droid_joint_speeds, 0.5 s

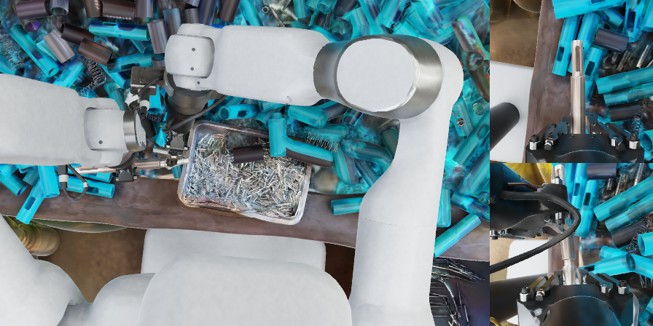R joints 45 90 -101 87 90 -36 -42, 293 129 104, -42 19 -89, 91 11 -41, 20. L joints 106 68 -43 -131 89 -23 -4, 280 194 97, 1 0 -100, 99 17 1, 21. Camera 115 -30 1260, 16 1 -99, 9 -100 0

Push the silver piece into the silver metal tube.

[0.01, 0.01, 0.01, -0.01, 0.01, -0.01, 0.00, 1.00, 0.00, 0.00, 0.00, 0.00, 0.00, 0.00, 0.00, 1.00]
